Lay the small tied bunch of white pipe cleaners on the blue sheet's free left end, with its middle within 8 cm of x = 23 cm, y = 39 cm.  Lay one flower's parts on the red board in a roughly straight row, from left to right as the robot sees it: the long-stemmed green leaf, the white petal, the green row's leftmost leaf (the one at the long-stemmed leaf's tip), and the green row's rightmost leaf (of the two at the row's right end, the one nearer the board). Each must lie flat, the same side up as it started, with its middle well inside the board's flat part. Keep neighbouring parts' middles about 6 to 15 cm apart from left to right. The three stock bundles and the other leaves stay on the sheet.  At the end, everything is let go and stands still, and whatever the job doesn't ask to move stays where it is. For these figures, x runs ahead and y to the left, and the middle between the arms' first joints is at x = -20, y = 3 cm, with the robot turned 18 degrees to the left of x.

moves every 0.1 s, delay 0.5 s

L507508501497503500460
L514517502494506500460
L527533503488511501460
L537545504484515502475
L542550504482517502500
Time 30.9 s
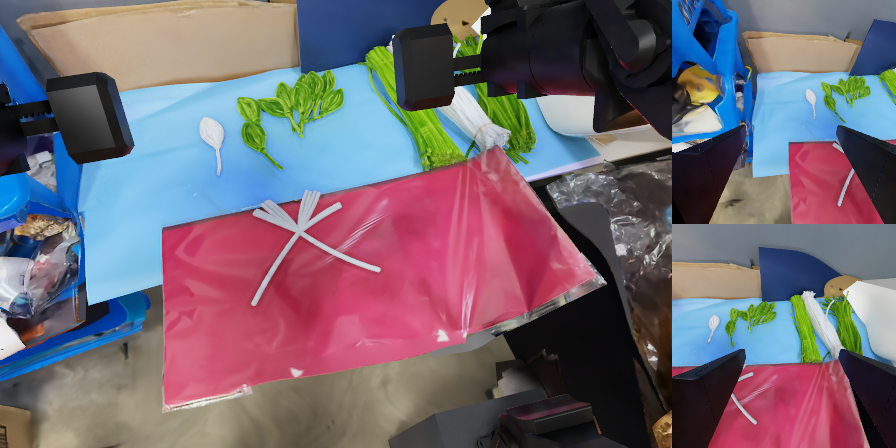C560 R531572337483565574598500522087 L432574317484566573597499523087

L542551504482518501500
L542550504482518501500
L542551504482518501500
L543550504482518502500
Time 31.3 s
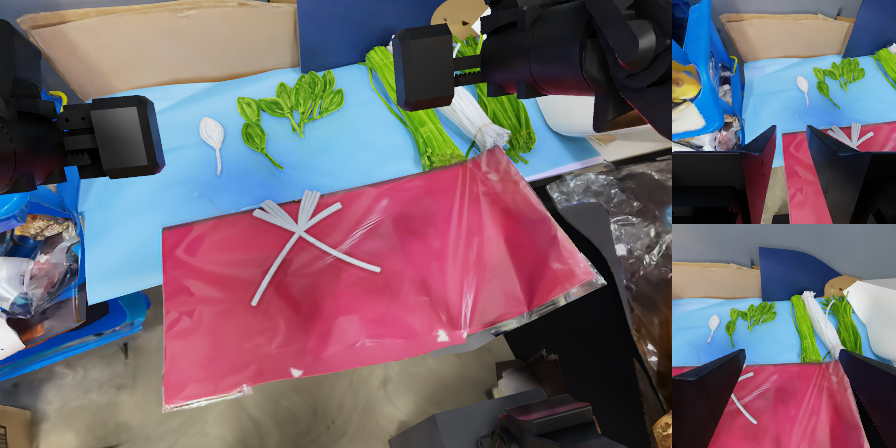C560 R531572337483565574598500522087 L442586318493576565600502508027

L542550504482517502500
L541549504483517502500
L541548504483517501500
L532536504487513501500
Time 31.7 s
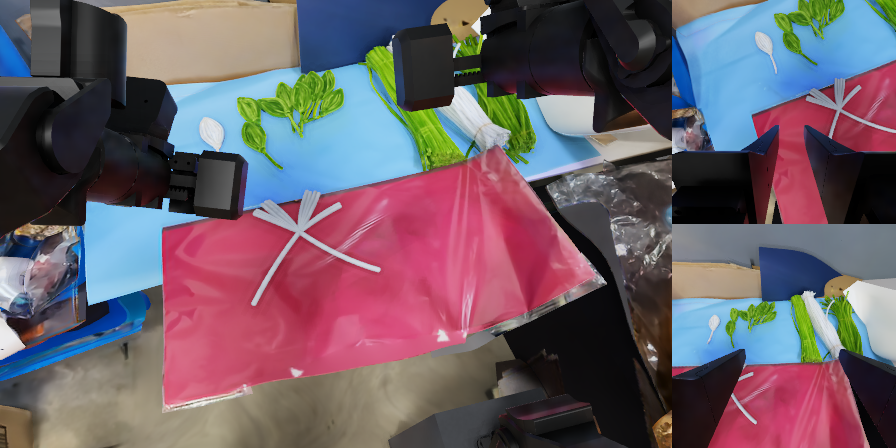C560 R531572337483565574598500522087 L459606319505590544599503483023

L523526503490509500500
L510512502496505500500
L503504500
hold
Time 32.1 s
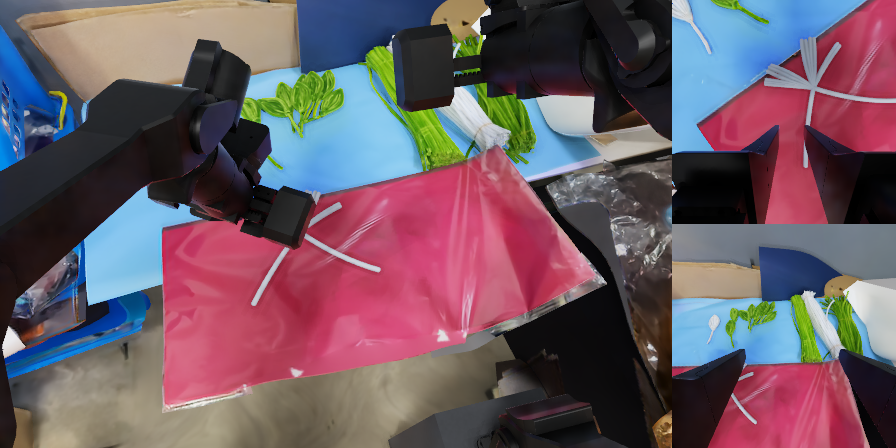C560 R531572337483565574598500522087 L476626321511598519592498460023

hold
hold
hold
L500509500
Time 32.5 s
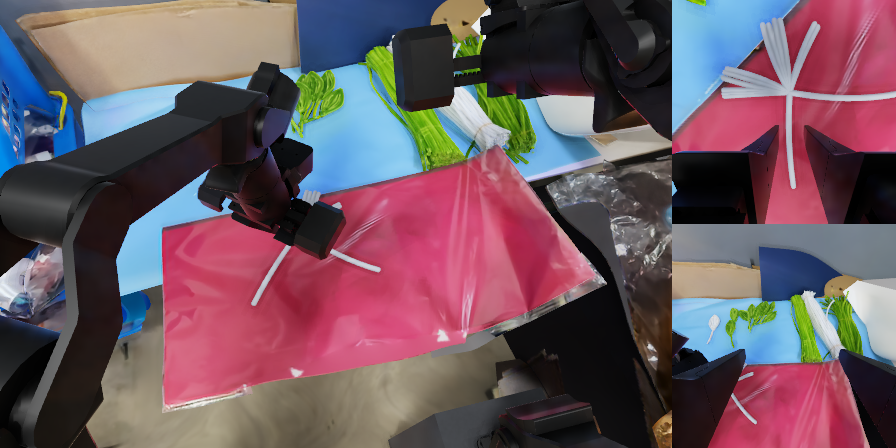C560 R530572337483565574598500522087 L482633321512599509588494452023

L500518501
L500524501
L501524501
L501519501
L501513500
L501506500
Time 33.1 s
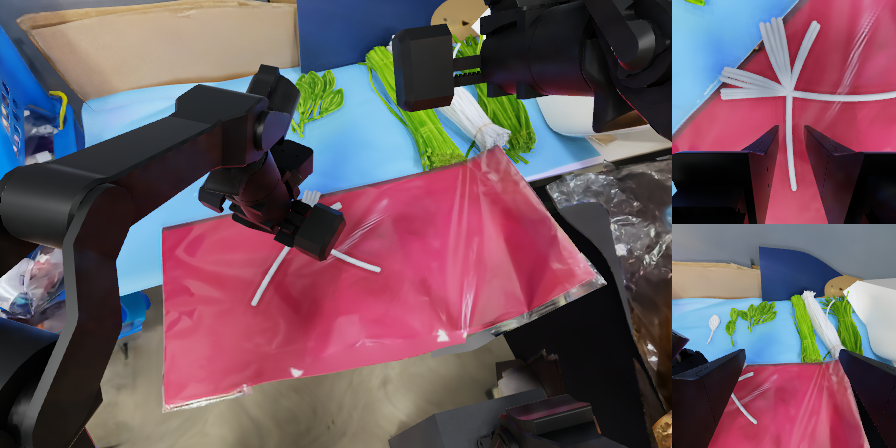C560 R530572337483565574598500522087 L482636321512599510588494452023

L500502500
hold
hold
hold
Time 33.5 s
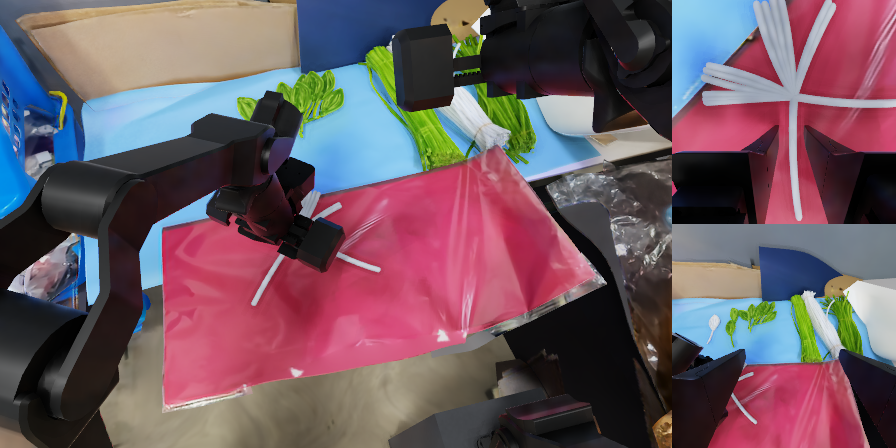C560 R530572337483565574598500522087 L482643321512599509588494452023

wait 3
L500501500500500501495
L500501500500500500495
L500500500500500500492
L501500499499500500494
L501500500500500500493
L500500501500500500496
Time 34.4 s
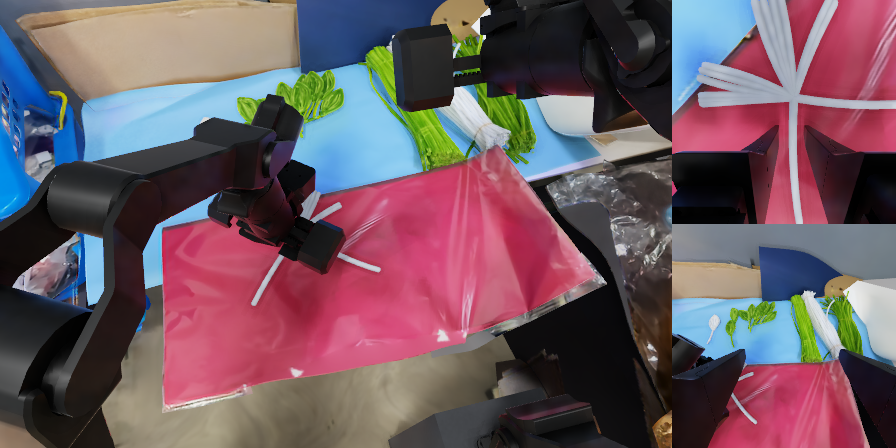C560 R530572337483565574598500522087 L482644321512599510587494452022

L500500500500500500495
L499496501
L499498500
hold
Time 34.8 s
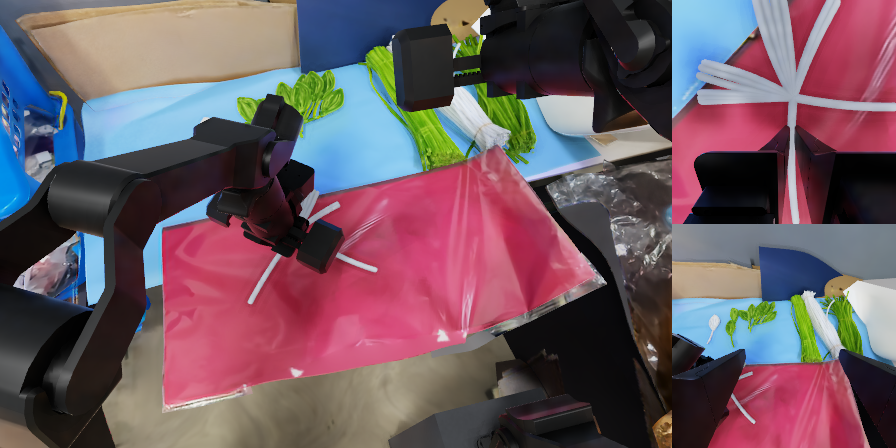C560 R530572337483565574598500522087 L482644322511599510588495452008

L499488500
L498478499
L498469501
L497468499
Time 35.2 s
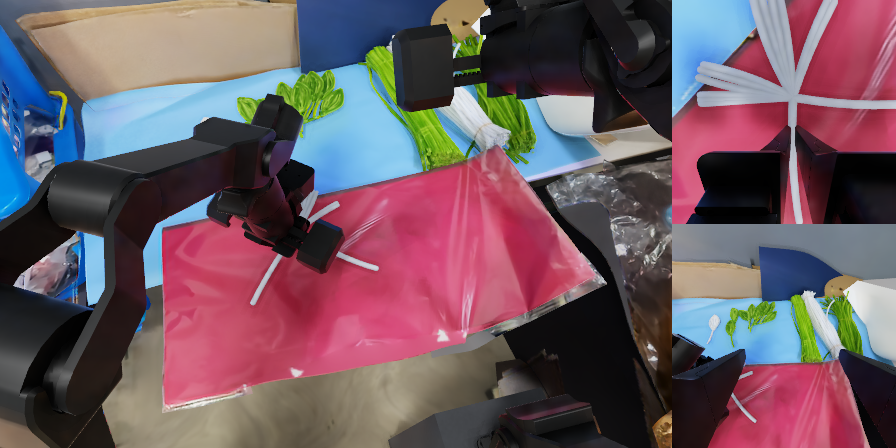C560 R530572337483565574598500522087 L481644321511599509588495452002

L498480501
L499493501
hold
hold
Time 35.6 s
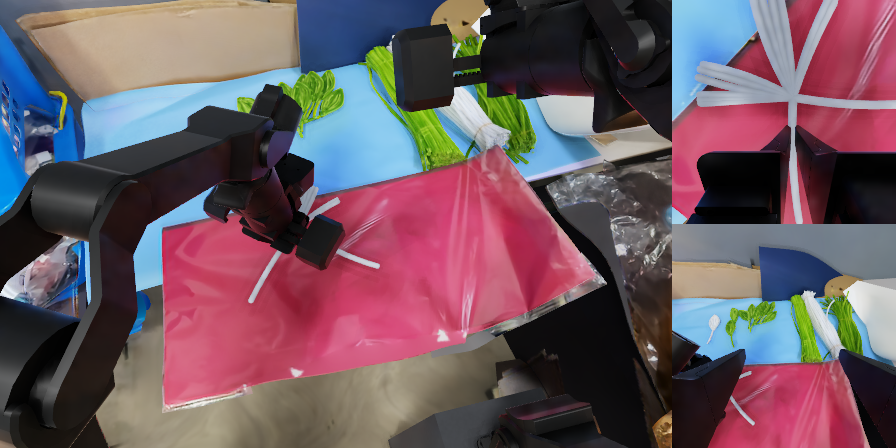C560 R530572337483565574598500522087 L481637321511599509588495452002

hold
hold
hold
hold
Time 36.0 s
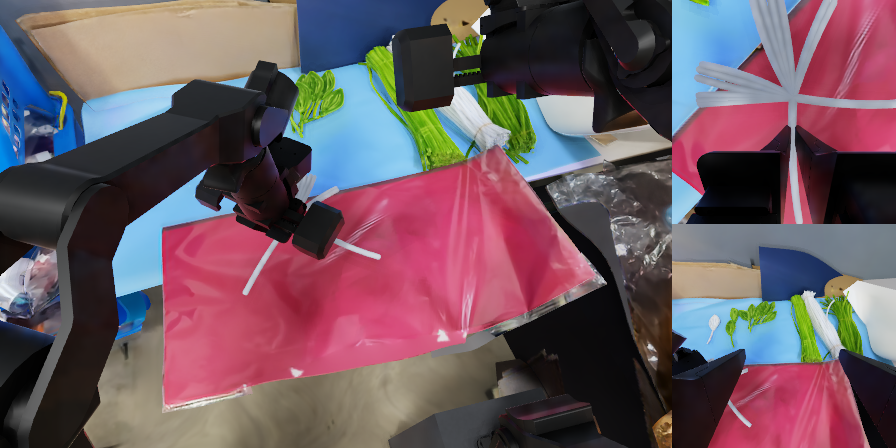C560 R530572337483565574598500522087 L481632321511599509588495452002

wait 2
L488500505500498500500
L476501509501495500500
L456502518501491501500
L442503523501487502500
L434503526502486502500
L434503525502486501500
L435504526502486501500
L435503526502486502500
L442505523502487501500
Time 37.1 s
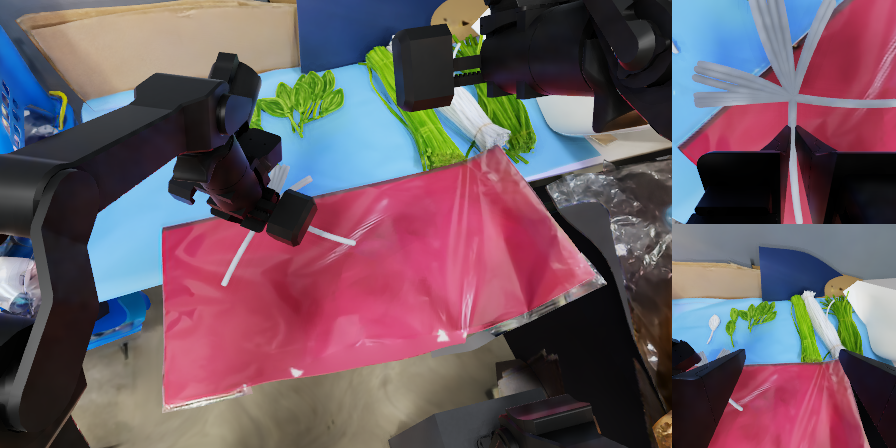C560 R530572337483565574598500522087 L465633328509599512593496462002

L449508521501488501500
L466518515500492501500
L479525511500496501500
L492523506
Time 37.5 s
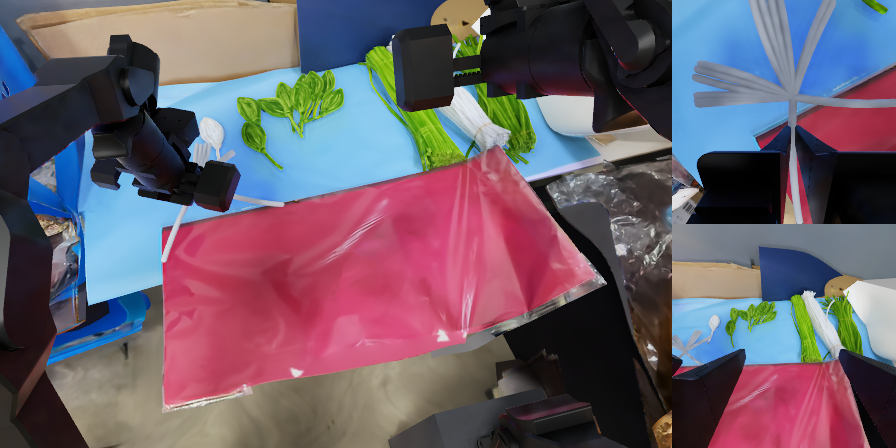C560 R530572337483565574598500522087 L439635338504599516598499482002

L497517503
L500508501
L501504500
hold
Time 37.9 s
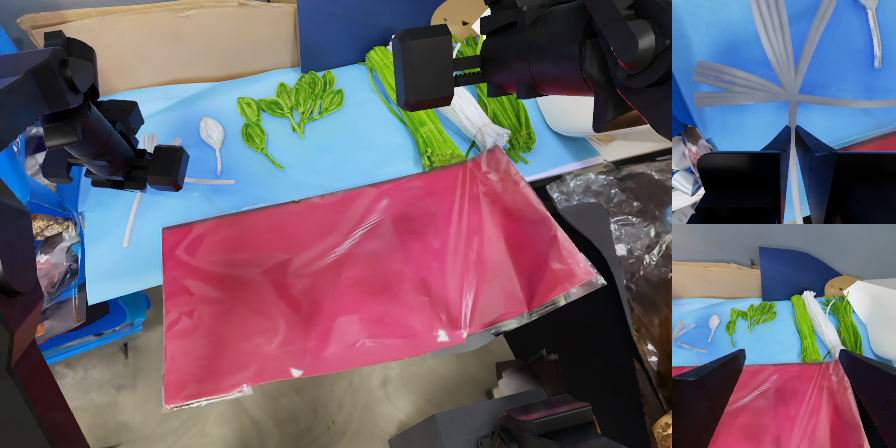C560 R530572337483565574598500522087 L423641344501599517600501493002

hold
hold
L500501500500500499523
L500500500500500500523
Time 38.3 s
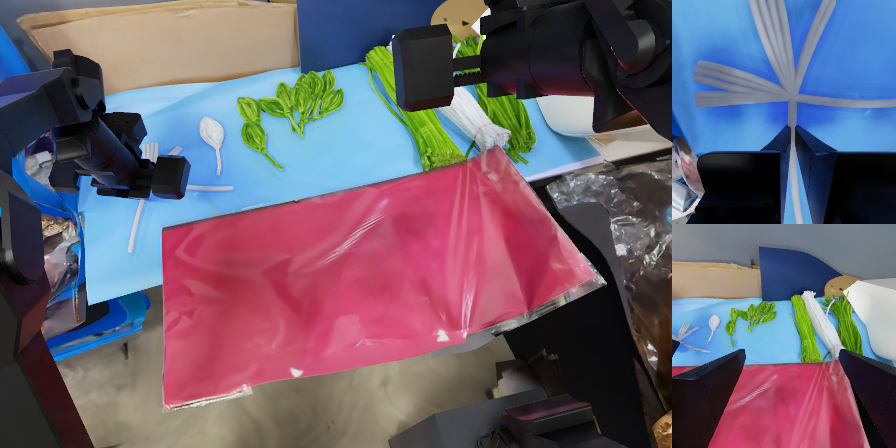C560 R530572337483565574598500522087 L423645345500599517600501494002

L501500500500500500516
hold
hold
hold
hold
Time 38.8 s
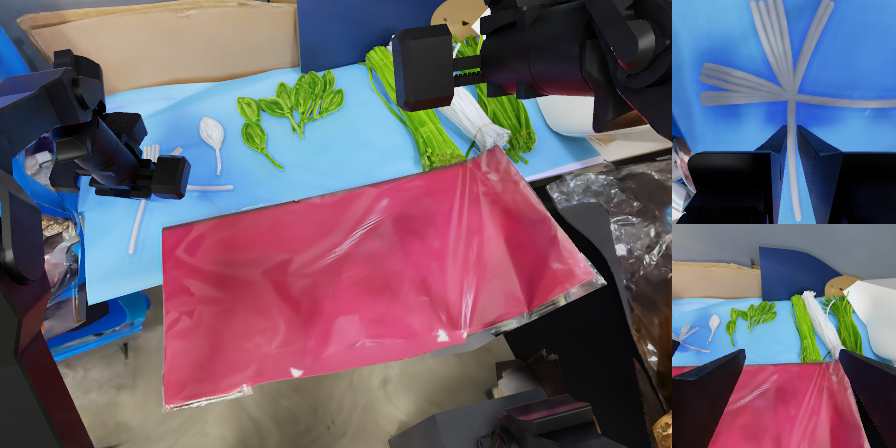C560 R530572337483565574598500522087 L423645345501598517600500494028

L501487499
L502473499
L520470518504493500500
L539475535507486500500
L551487546509483499500
L551494548509482499500
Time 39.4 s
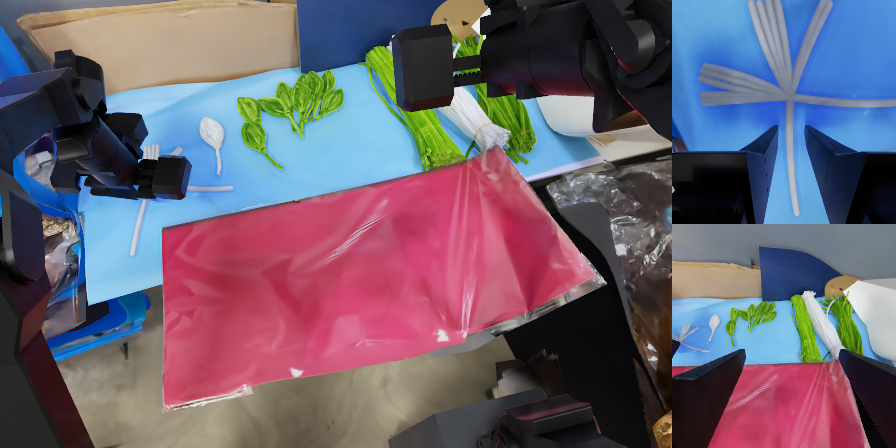C560 R530572337483565574598500522087 L423644345501599517600500493025

L539499538506486499500
L529499528505490500500
L513499513502495500500
L503501504
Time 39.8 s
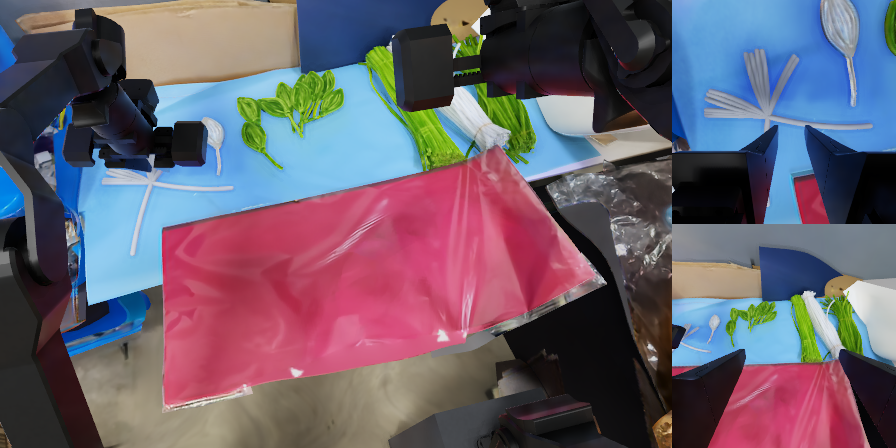C560 R530572337483565574598500522087 L433635354498597523600501505025

hold
hold
hold
hold
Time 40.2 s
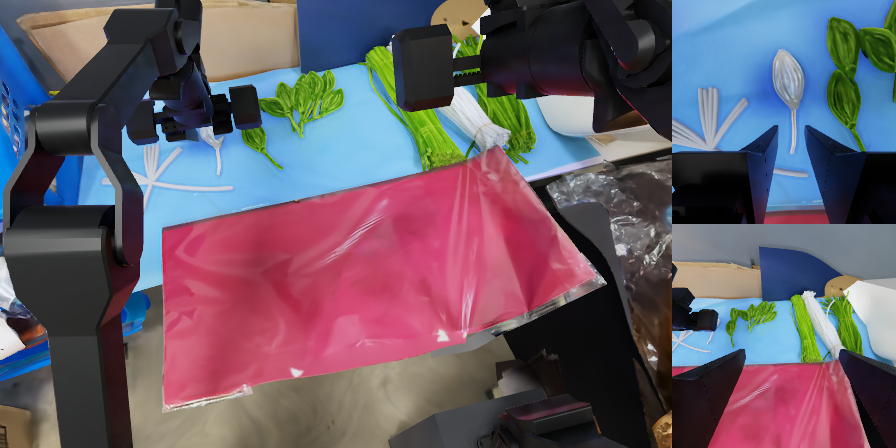C560 R530572337483565574598500522087 L448634368493595531597500523025

hold
hold
L500507501
L501515502499500500500
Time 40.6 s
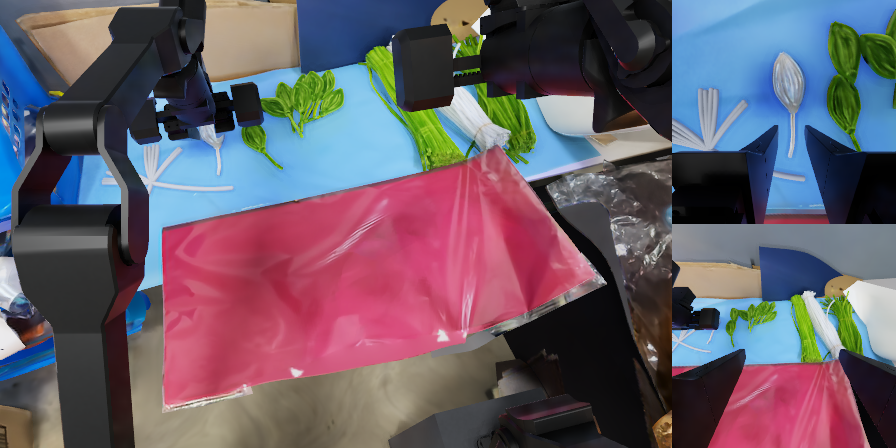C560 R530572337483565574598500522087 L447634368493595530597500524025

L501520502498500500500
L501520502
L501516503499500500500
L501514503
L500510502499500500500
L501508500
L500503501
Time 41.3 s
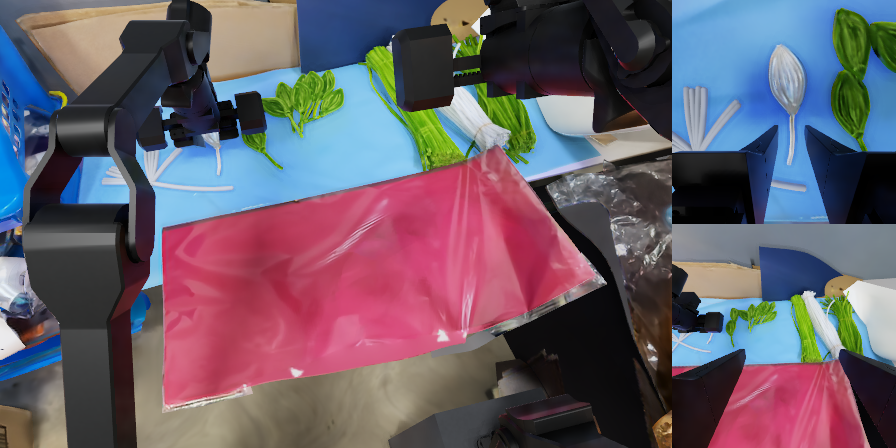C560 R530572337483565574598500522087 L448640368493596528597500523025

hold
hold
hold
hold
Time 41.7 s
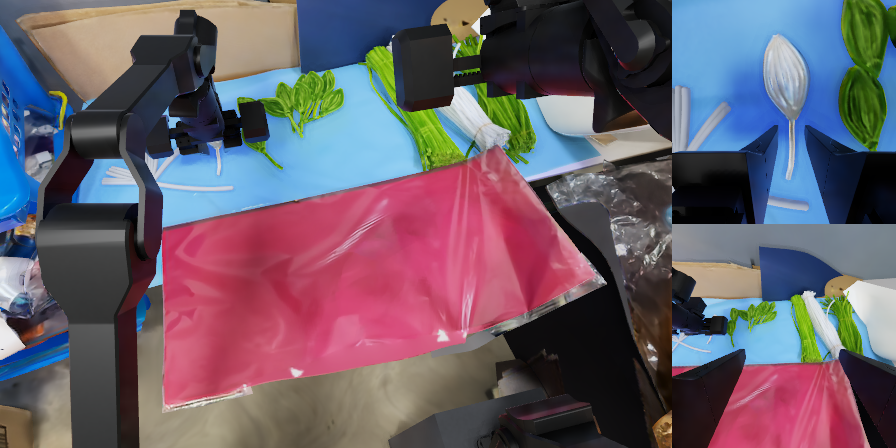C560 R530572337483565574598500522087 L448646369493596527597501523025

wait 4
L500500500500500500495
L500500500500500500495
L500500500500500500492
L500501499499500500493
L500500500500500500494
L501500500500500499495
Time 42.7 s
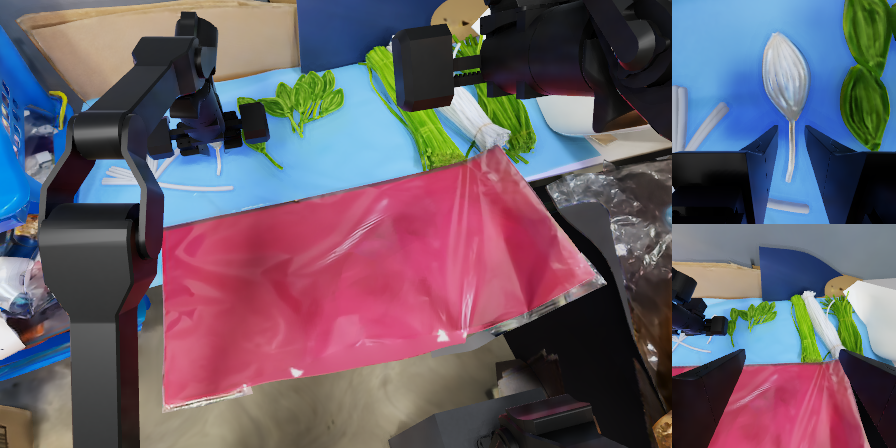C560 R530572337483565574598500522087 L448646369493596527597501523021

L500500499500500500495
L501500500500500500496
hold
hold
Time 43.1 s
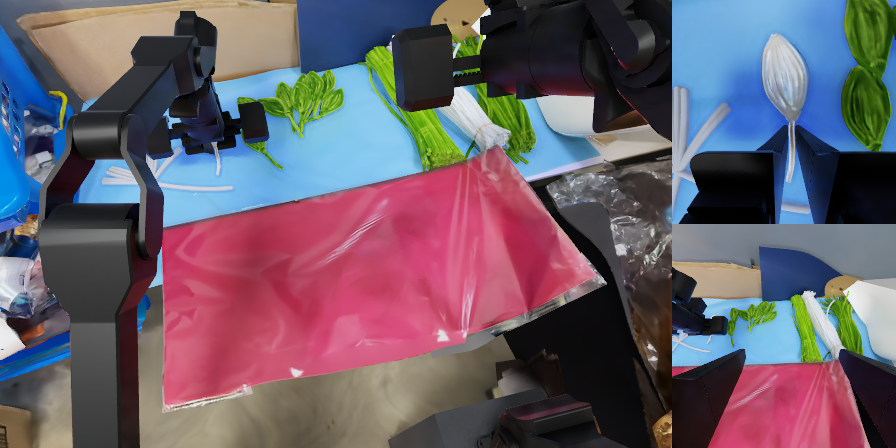C560 R530572337483565574598500522087 L448646369493596527597501523011

L500490498500500500506
L500480497
L501470496
L501467496
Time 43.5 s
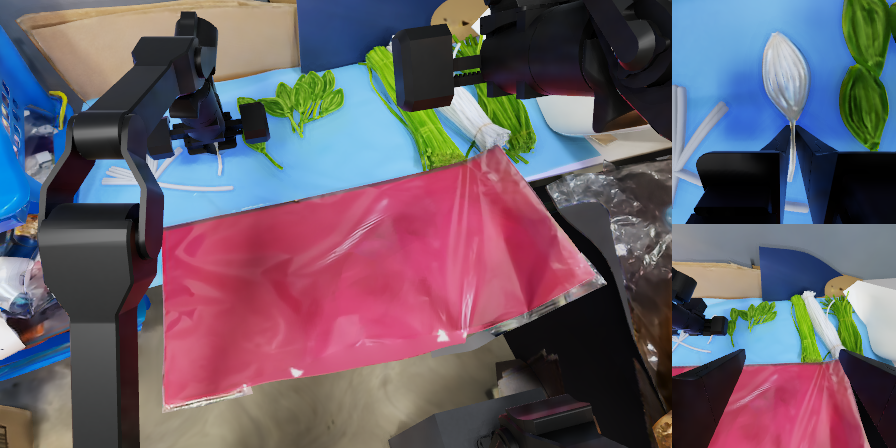C560 R530572337483565574598500522087 L448646369493596527597500523003

L501480498
L500493499
hold
hold
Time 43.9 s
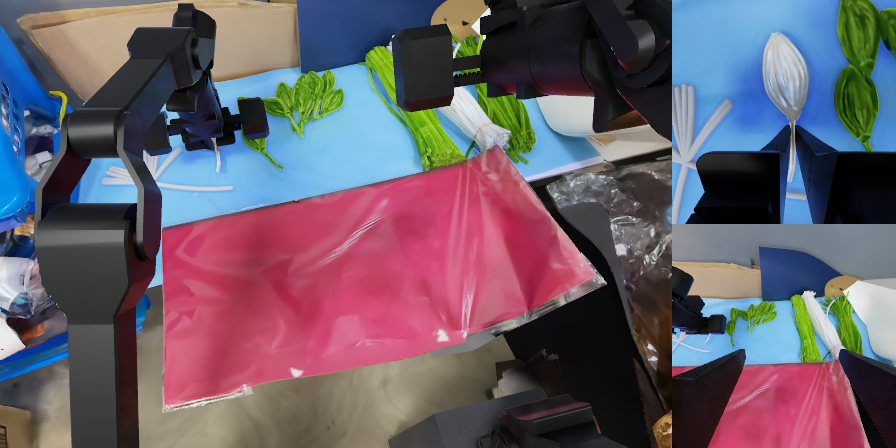C560 R530572337483565574598500522087 L448640368493596527597500523003

hold
hold
L504500490
L511500481499502499500
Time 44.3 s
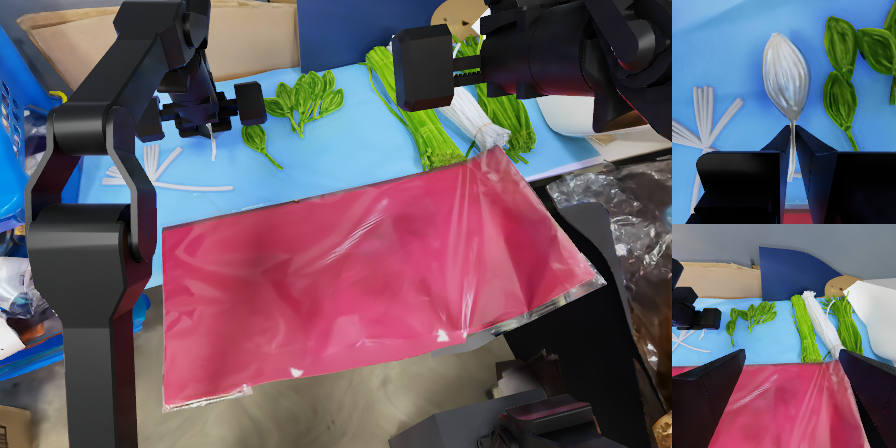C560 R530572337483565574598500522087 L449635368493596527597500523003

L520500464499504499500
L528498451499506499500
L532499444498506499500
L532498443498506499500
L530499443498506499500
L531499443499506499500
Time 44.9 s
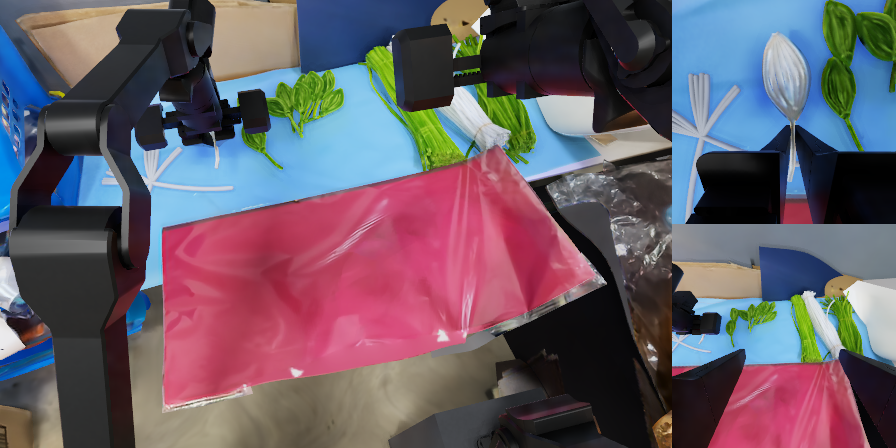C560 R530572337483565574598500522087 L452634360494597526598500521003

L531499444499506499500
L530499446498506499500
L527504452498506499500
L523507458499505499500
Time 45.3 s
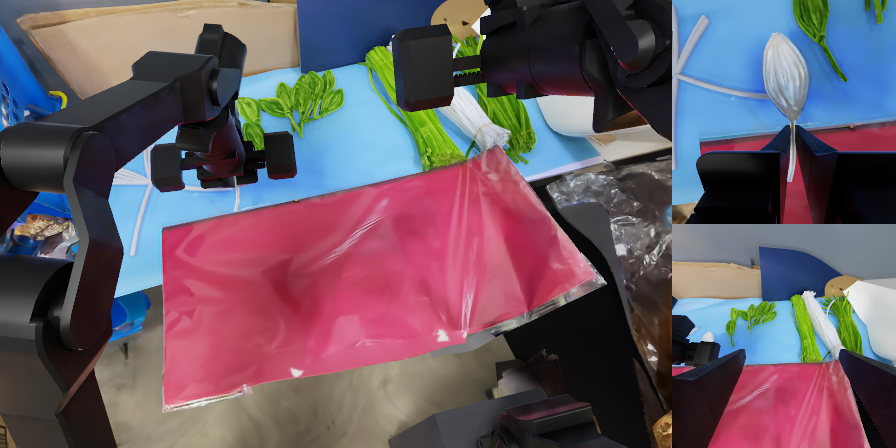C560 R530572337483565574598500522087 L465633338497597524599500512003

L515515474499503499500
L509522487
L503520496
L501515499
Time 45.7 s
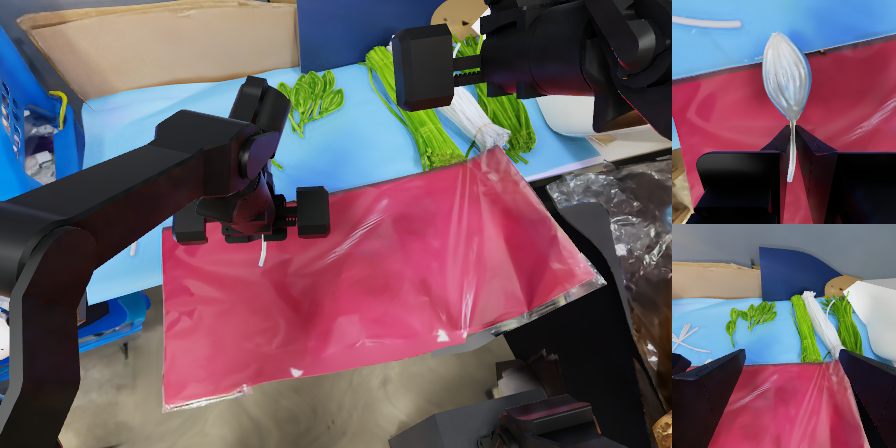C560 R530572337483565574598500522087 L477633316501598522600498504003

L500506502
L501502501
hold
hold
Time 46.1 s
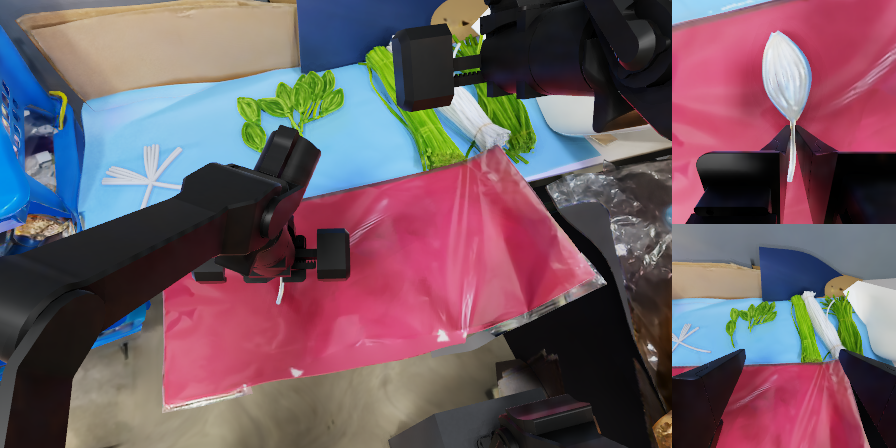C560 R530572337483565574598500522087 L481640309502598521600497501003

L500500500500500500522
L500500500500500500522
L500499501501500500514
hold
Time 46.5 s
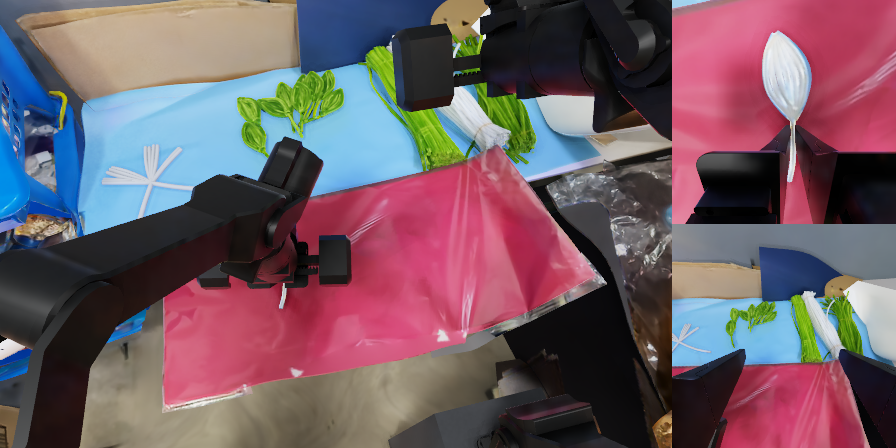C560 R530572337483565574598500522087 L481641309502598521600497502003

hold
hold
hold
L500488498
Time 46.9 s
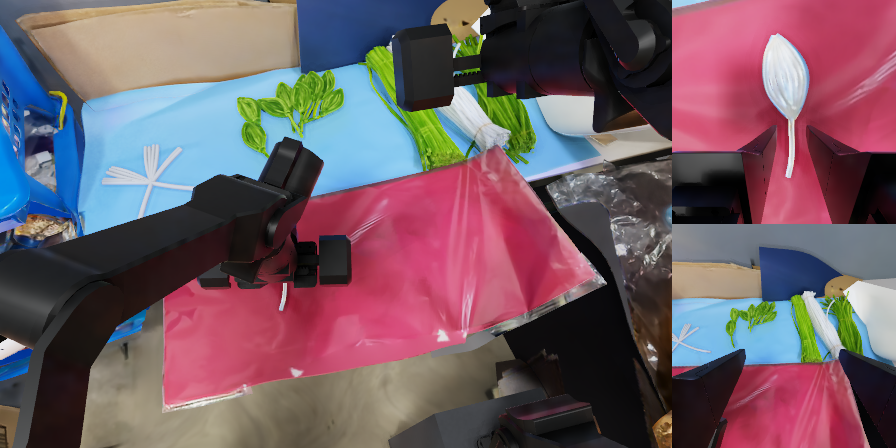C560 R530572337483565574598500522087 L481641309502598521600497502024

L500477498
L496473523502493501500
L492476545504485502500
L489486562507480502500
L489497565507479502500
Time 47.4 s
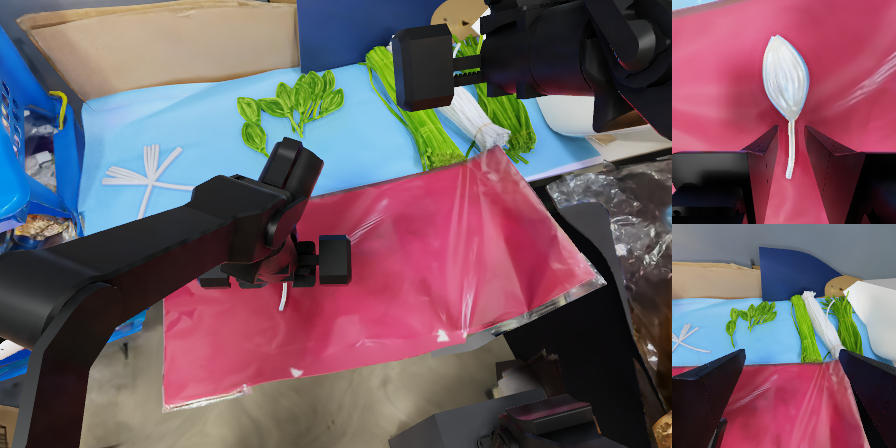C560 R530572337483565574598500522087 L481640309502598522600497502024

L488502567506479502500
L489501567507479503500
L489501566507479503500
L489501566507479503500
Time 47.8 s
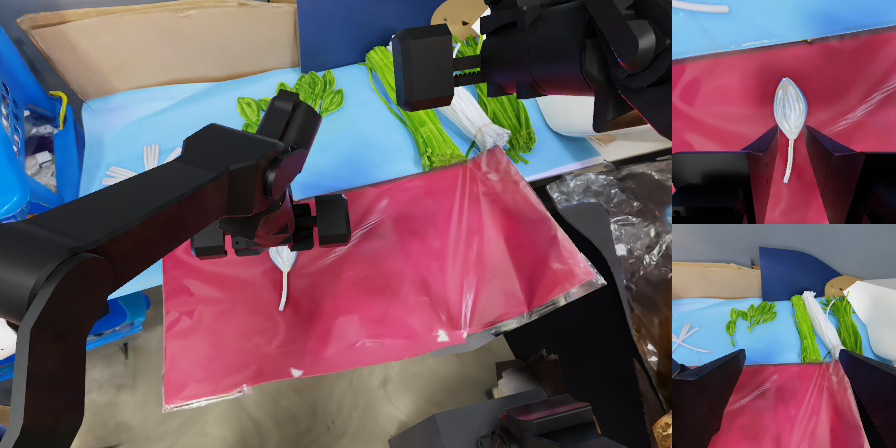C560 R530572337483565574598500522087 L479631323496596526598499518024

L491501551505484501500
L493500536503489501500
L497501517501495501500
L500499507
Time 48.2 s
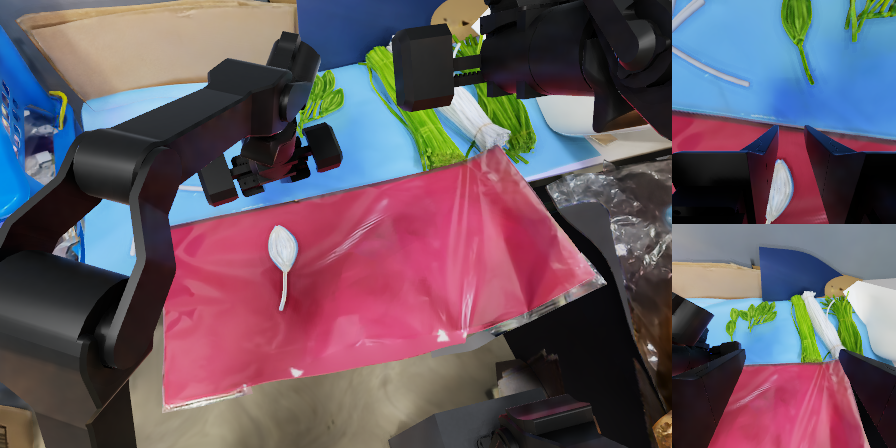C560 R530572337483565574598500522087 L474633350483593532589501545024

L500501501
hold
hold
hold
